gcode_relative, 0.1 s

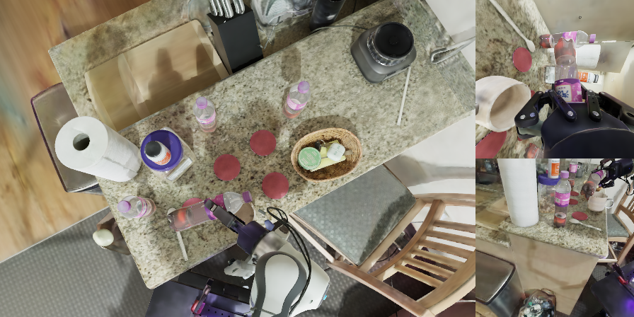R 488 148 177, 33 86 -38, 13 36 92, 59. Camera 487 80 1079, 16 5 -99, 28 -96 0

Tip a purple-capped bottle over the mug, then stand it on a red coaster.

G91 G1 X-6.2 Y2.8 Z-3.8 A1.7 B0.9 C-0.1 S18.9
